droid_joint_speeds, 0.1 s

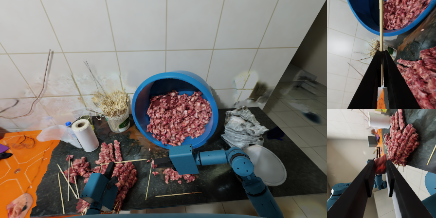R joints 116 -97 57 104 55 -73 -126, 369 18 257, 9 94 -34, -2 -33 -94, 17. L joints -70 -71 159 -110 103 66 -24, 393 227 199, 100 -8 0, -3 -34 -94, 2. Torso joints 317. Base. Camera 60 0 798, 77 -1 -63, 0 -100 1

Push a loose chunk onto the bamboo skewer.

[0.15, -0.13, -0.05, -0.18, -0.06, 0.04, 0.04, 0.97, 0.00, 0.00, 0.00, 0.00, 0.00, 0.00, 0.00, 1.00, 0.000, 0.000, 0.000, 0.00]
